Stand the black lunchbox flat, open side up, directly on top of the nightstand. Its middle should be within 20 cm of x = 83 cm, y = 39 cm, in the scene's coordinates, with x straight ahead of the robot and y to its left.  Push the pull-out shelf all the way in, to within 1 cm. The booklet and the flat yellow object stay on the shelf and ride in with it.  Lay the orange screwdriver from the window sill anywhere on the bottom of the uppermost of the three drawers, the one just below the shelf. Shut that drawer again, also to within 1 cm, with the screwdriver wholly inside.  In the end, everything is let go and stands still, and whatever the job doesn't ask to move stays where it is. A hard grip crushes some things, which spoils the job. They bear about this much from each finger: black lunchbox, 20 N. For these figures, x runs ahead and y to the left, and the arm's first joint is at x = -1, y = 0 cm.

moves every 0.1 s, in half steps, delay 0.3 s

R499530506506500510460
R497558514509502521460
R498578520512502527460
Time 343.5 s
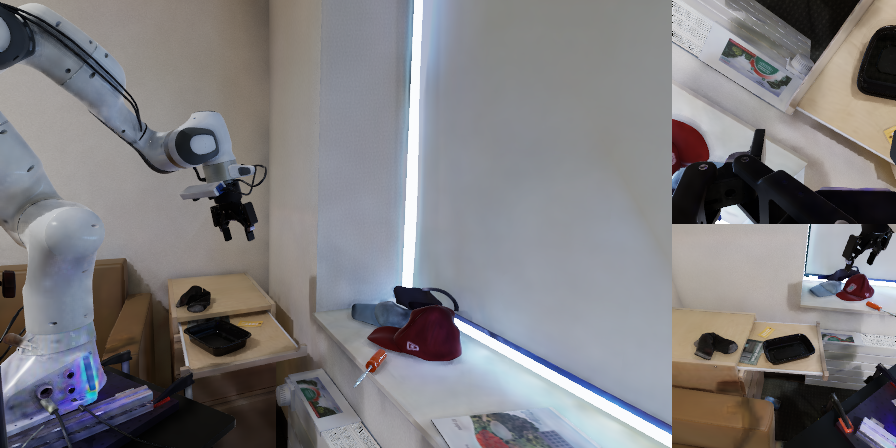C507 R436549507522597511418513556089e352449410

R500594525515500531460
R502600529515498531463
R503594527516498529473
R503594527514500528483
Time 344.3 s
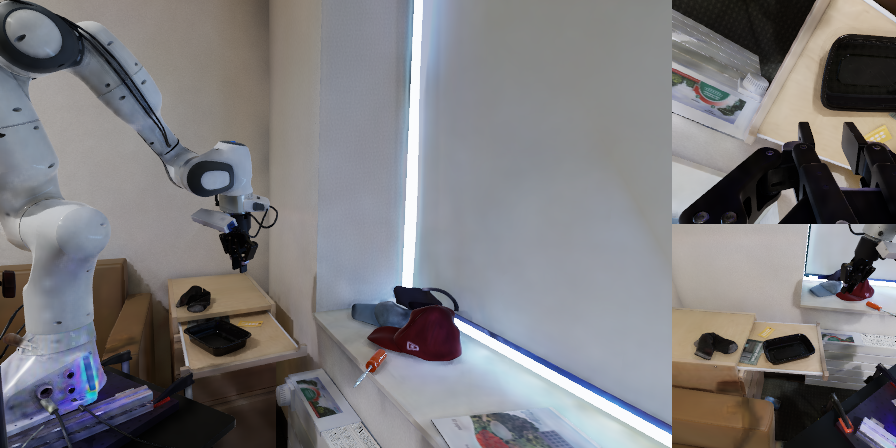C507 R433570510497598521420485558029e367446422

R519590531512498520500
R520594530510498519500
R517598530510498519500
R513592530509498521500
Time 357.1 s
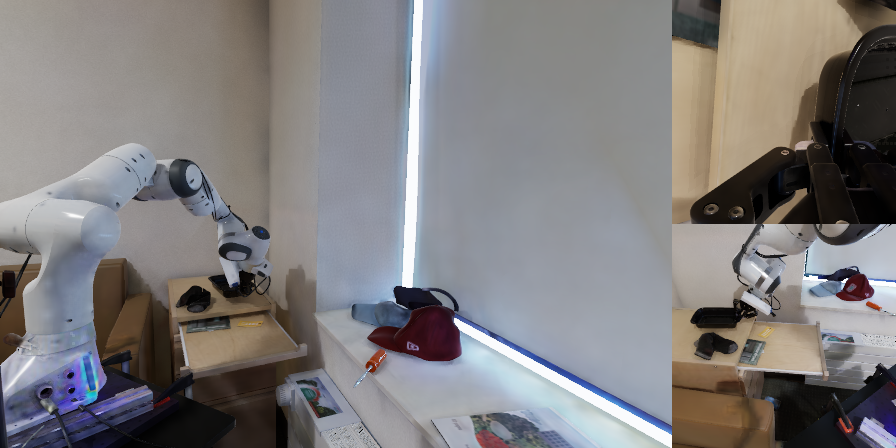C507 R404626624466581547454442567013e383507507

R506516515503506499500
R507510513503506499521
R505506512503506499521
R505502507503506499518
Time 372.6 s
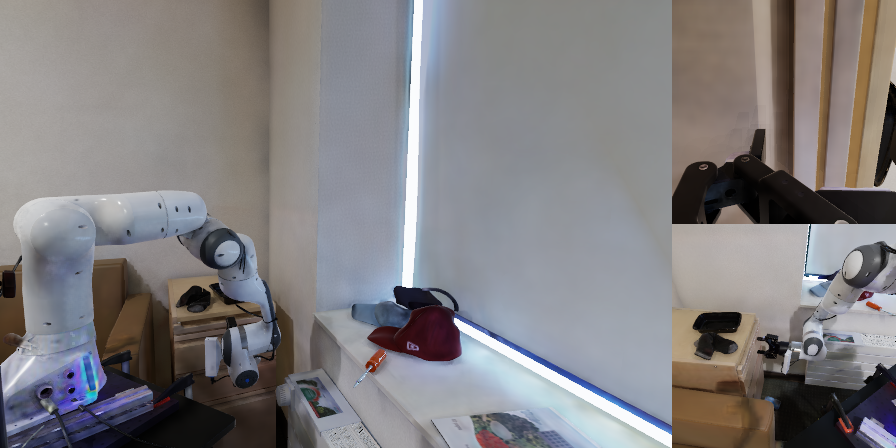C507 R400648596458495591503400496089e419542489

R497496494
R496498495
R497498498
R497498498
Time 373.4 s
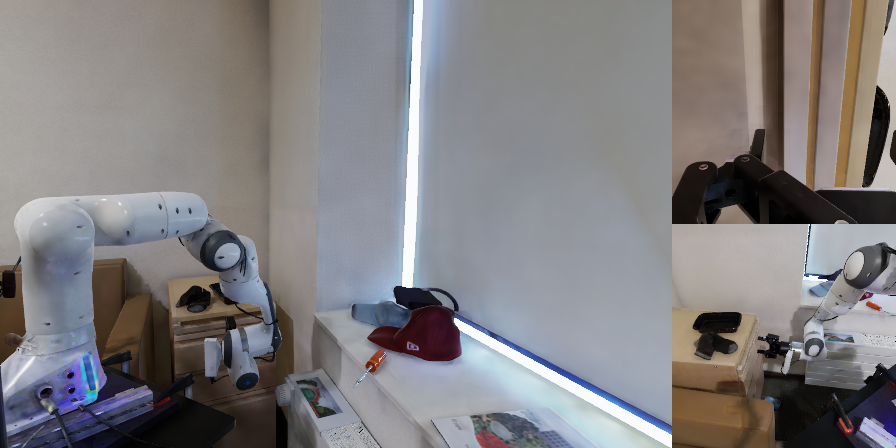C507 R399647595457491590504400492089e420543488

R487492532
R482492540
R483498546
R487508543
R491514541495500497500
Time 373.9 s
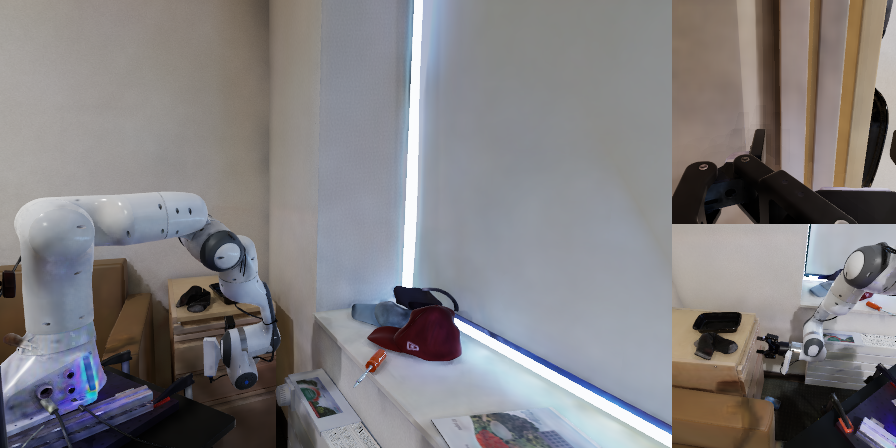C507 R398645596457489590505401491089e419543489

R493518537493500496500e467508525
R497518535494502499500e467508525
R497516530492502498500
R498510524493500501500
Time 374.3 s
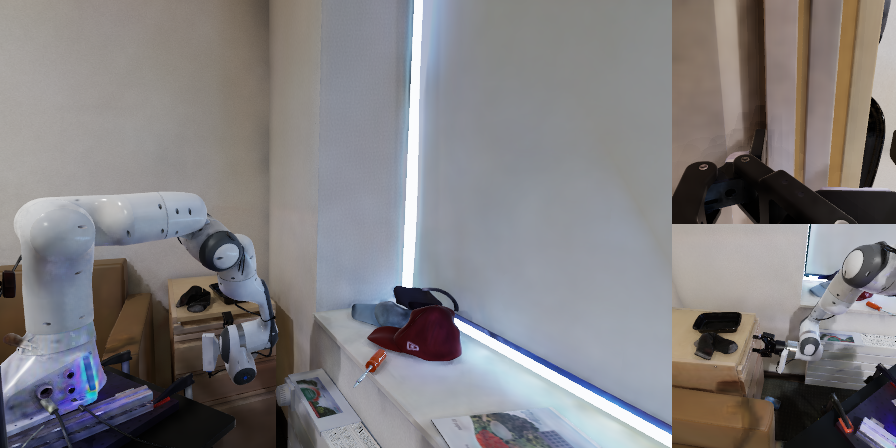C507 R395643600456489589505401489089e418542490

R501504519493500501500
R505496516493500501500
R505488516493500501500
R505480516493500501500
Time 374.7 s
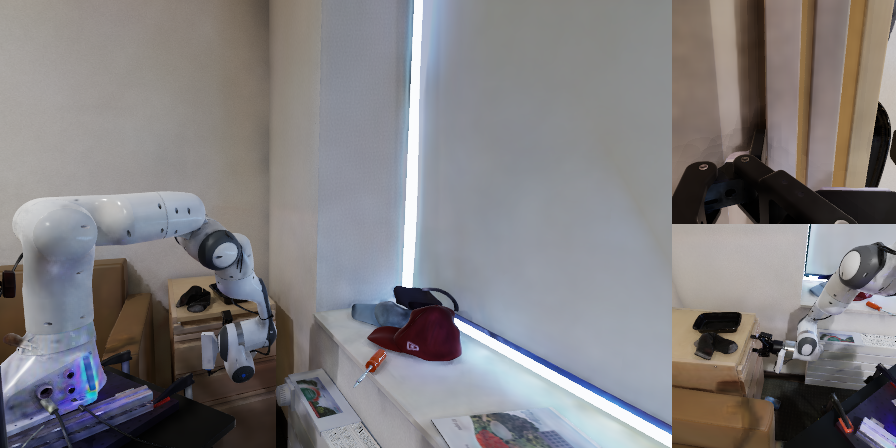C507 R394643602457489590504401490089e416542491

R503472515493500501500
R501464514493500501500
R502454513e490442517
R503446511
R507446504
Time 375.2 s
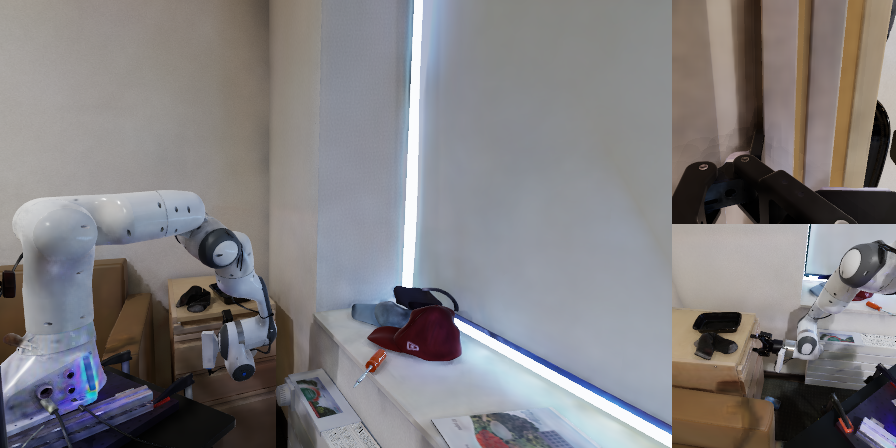C507 R395643602457490590503400491089e417541492

R508446498
R517444482
R524444465
R536444444504500505500
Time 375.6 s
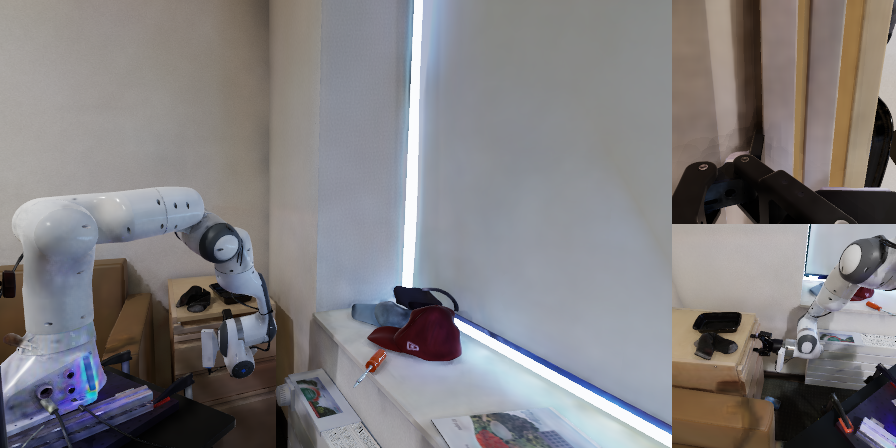C507 R395643601457494590502400494089e416538492

R545444424506500506500
R544444426509500505500
R547444421509498505500
R548444419509498505500
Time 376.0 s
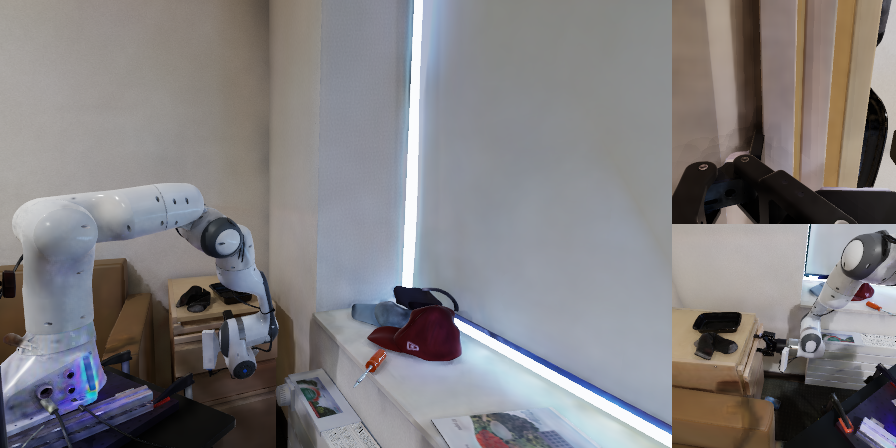C507 R397643597457496590502400496089e418535491

R549444417507498504500
R551444414507498504500
R552444412507498504500
R552444412507498504500
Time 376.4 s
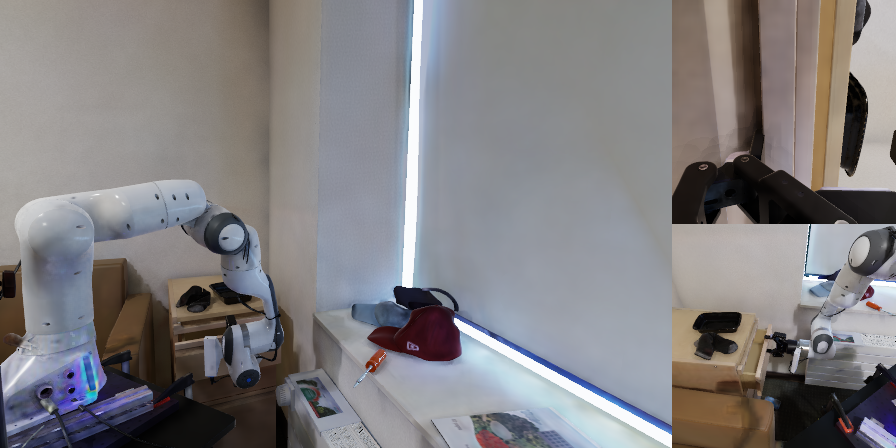C507 R403643585457495590502400496089e423533487

R552444412508500502500
R552444412508500502500
R551444414508500502500
R551446414507498504500
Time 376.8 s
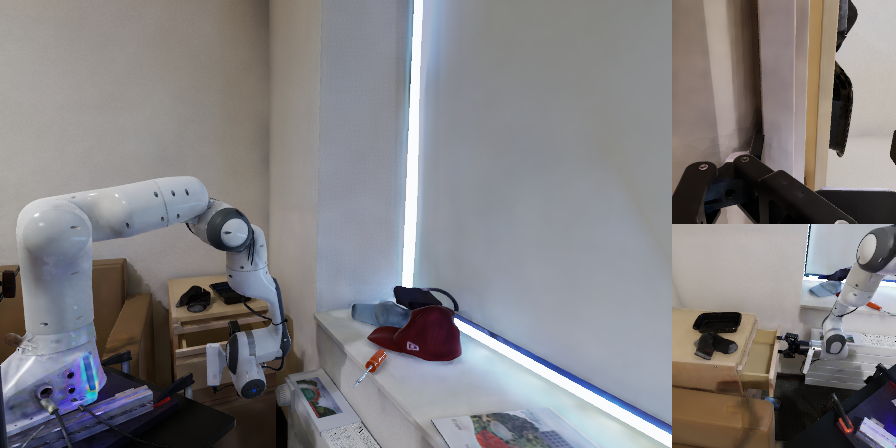C507 R409643571457495590503400496089e427530483

R551450414509498505500
R543452432509498505500
R538470441510498503500
R535492451508498502500
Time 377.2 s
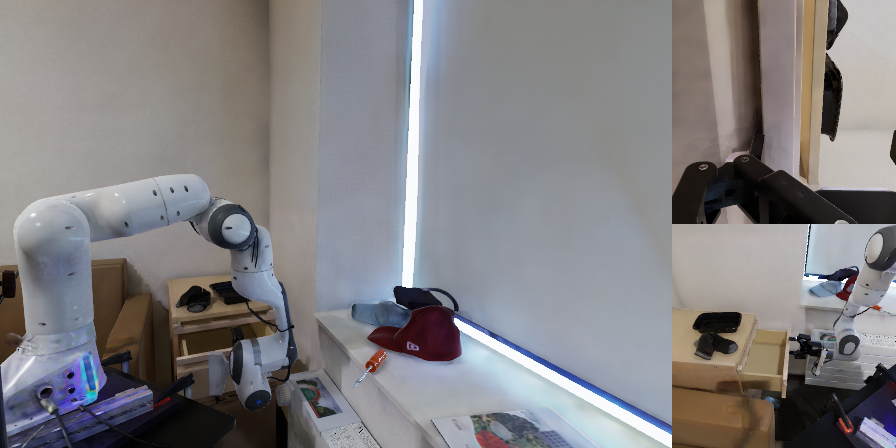C507 R416643558457496590502400496089e431529478

R530508459508498502500
R528524463508498502500e514546471
R529526461506498501500e514544471
R531524460
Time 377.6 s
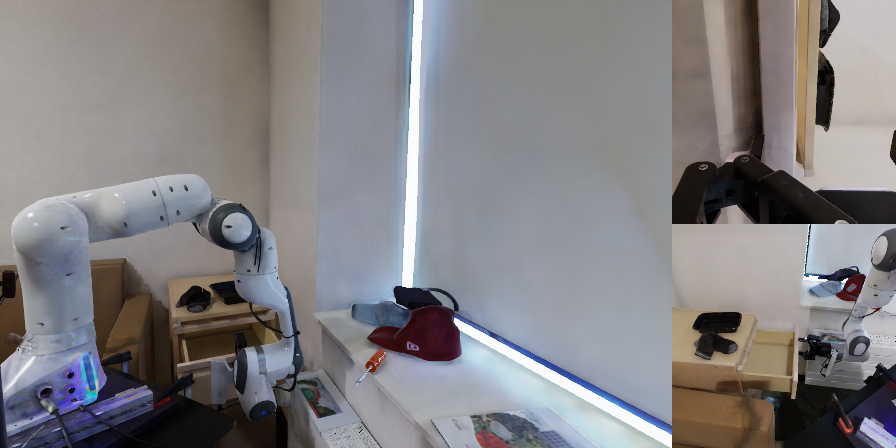C507 R420643549457495590503400495089e434529474

R532514459
R532506459
R528474467487496490500
R524448474472496484500
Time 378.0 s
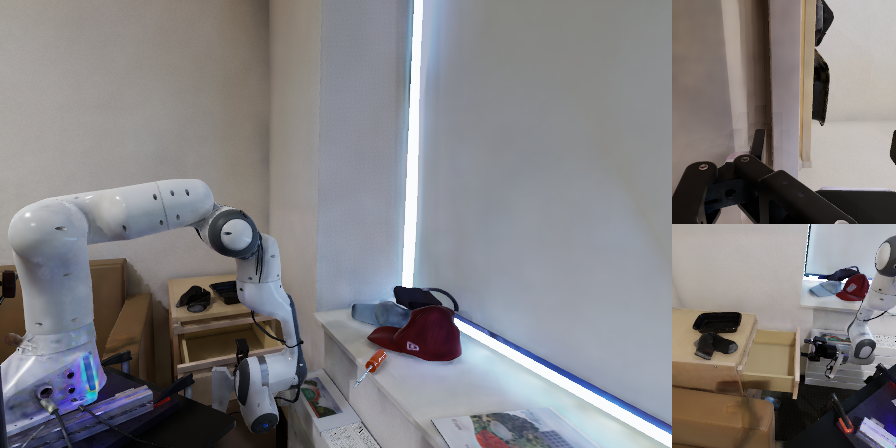C507 R423644542458492590505400493089e436532470

R518418480457496478500
R513400482447496472500
R530394467446492470466
R551394451449490469466
